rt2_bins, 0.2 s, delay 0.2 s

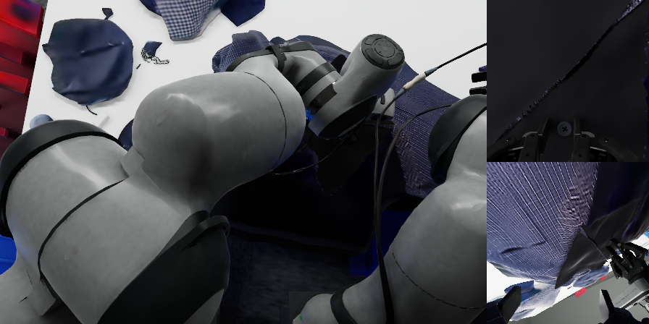R 503 -504 344, 24 74 -63, -76 55 36, 90. L 462 -216 201, 16 -4 -99, -80 -60 -11, 33. Camera 67 7 877, 42 1 -91, 0 -100 -1

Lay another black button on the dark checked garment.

0 128 128 128 128 128 128 0 129 167 139 124 130 164 161
